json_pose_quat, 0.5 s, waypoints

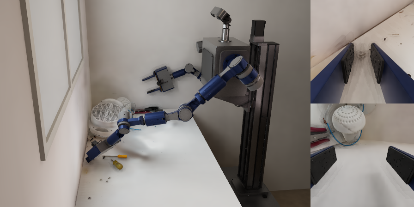R 394 -404 186, 94 -1 -35, 35 3 94, 86. L 726 245 18, 56 -45 -69, -63 -78 0, 26. Camera 557 1775 858, -10 -93 -34, -99 10 0
{"right": {"position": [0.394, -0.404, 0.186], "rotation": [0.413, 0.576, 0.585, 0.394], "gripper": 0.086}, "left": {"position": [0.726, 0.245, 0.018], "rotation": [0.132, 0.868, -0.305, 0.369], "gripper": 0.026}}

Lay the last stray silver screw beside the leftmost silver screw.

{"left": {"position": [0.727, 0.245, 0.020], "rotation": [0.133, 0.868, -0.304, 0.368], "gripper": 0.025}}
